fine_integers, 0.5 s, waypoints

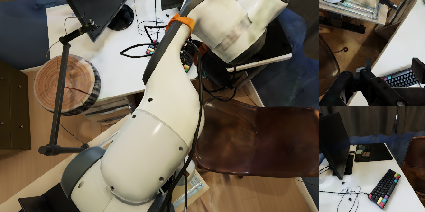R 175 -259 426, 16 32 -93, 95 20 23, 65. Camera 2 -11 1046, 21 -12 -97, -59 -81 -3
17526,-25907,42650,-18643,-23713,-5555,6465

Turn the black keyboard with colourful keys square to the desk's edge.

19883,-28239,35958,-17585,-24431,-8301,4
